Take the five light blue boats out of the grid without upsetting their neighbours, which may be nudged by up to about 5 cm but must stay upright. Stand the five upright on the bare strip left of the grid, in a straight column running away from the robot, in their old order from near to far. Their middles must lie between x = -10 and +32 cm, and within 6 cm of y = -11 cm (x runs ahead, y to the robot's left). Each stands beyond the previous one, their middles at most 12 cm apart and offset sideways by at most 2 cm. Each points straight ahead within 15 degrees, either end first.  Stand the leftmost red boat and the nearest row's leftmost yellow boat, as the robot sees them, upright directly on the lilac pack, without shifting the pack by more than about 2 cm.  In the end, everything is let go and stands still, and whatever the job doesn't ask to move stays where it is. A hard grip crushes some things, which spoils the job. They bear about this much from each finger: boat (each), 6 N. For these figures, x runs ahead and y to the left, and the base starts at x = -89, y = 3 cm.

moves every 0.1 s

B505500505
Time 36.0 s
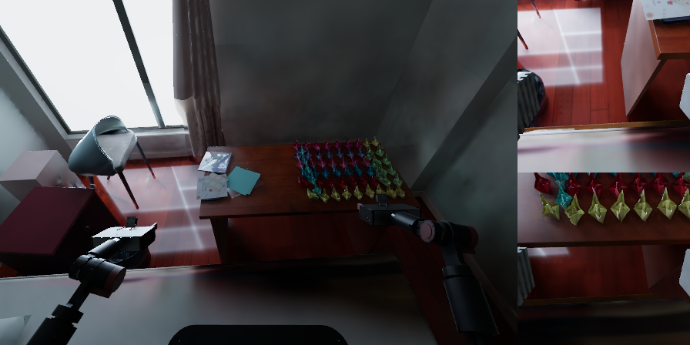C546 R596675377501568573600498501070e601635253 L401685364501566575600497501070e396637237 E500547

B510500511
L501502499 B515500517
B518500519
B519500521
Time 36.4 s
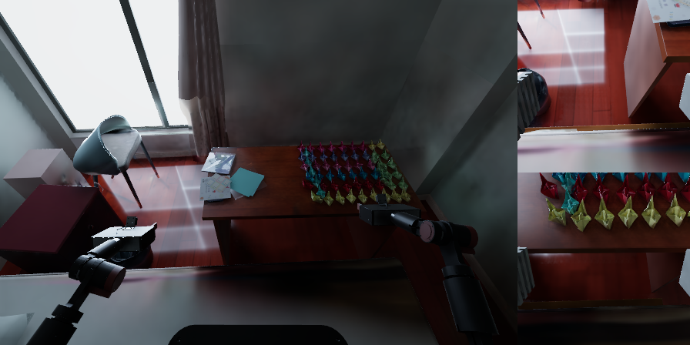C546 R597677378500568573600498502070e603636253 L402686363500566575600497502070e398639235 E500547

B518500521
B518500521
B518500521
B518500521
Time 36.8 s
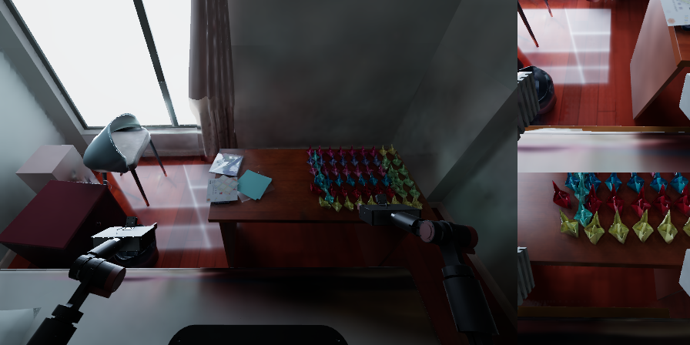C547 R597678378499568573600498503070e603638254 L402688362500566575600497503070e399640234 E500547

B519500521
B519500521
B519500521
B519501521
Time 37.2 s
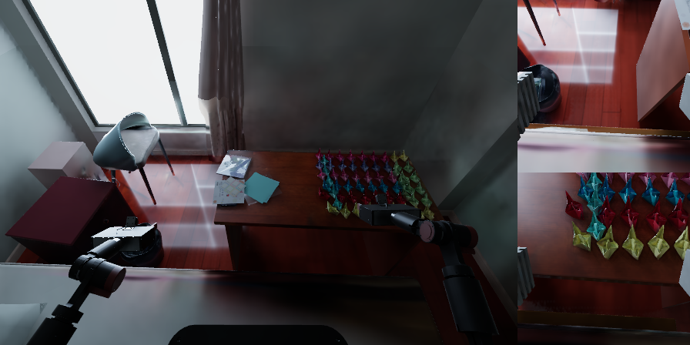C547 R596676378499568573600498503070e604635253 L402686360499566575600497503070e399638232 E500547

B518501521
B518501521
B518501521
B519501521
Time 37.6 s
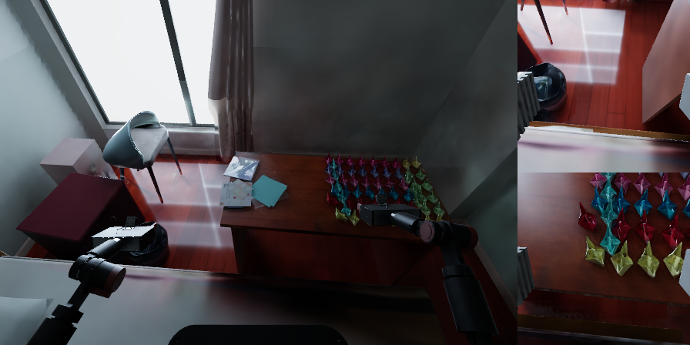C547 R597676378500568573600498502070e603635253 L402685362500566575600497502070e399637234 E500547

B519501521
B519500521
B519500521
B518500521
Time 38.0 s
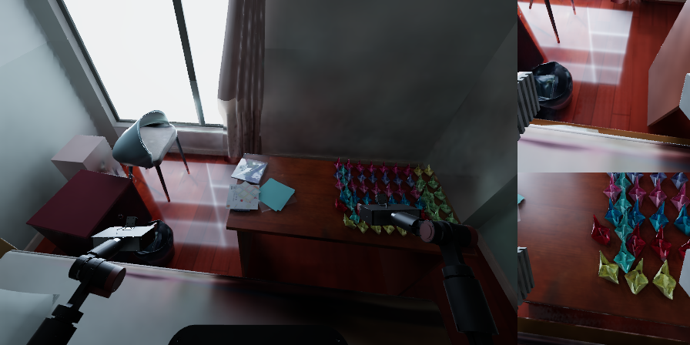C546 R595673381499568573600498504070e603632256 L401682362499566575600497504070e399634235 E500547

B518501521
B518501521
B519501521
B519501521
